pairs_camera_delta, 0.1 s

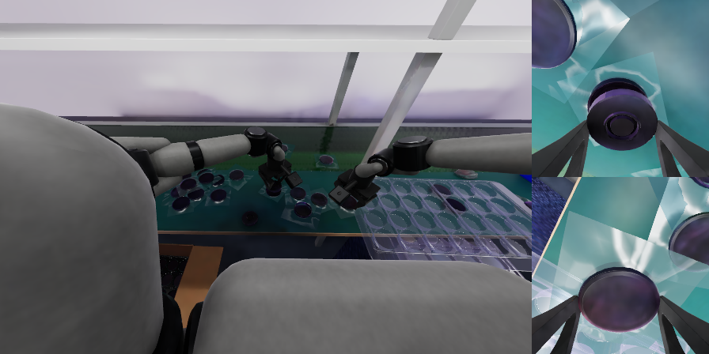R 275 78 566, 0 70 71, -56 -59 58, 62. L 31 25 644, -2 70 71, -78 44 -45, 54. Base. Camera 527, 0 -70 -71

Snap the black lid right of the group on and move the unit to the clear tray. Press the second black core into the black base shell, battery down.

R: position x=+0 y=+0 z=+0 grip=-8 | L: position x=+0 y=-1 z=+0 grip=-11 | base forward=+0 left=+0 turn_left=+0.0
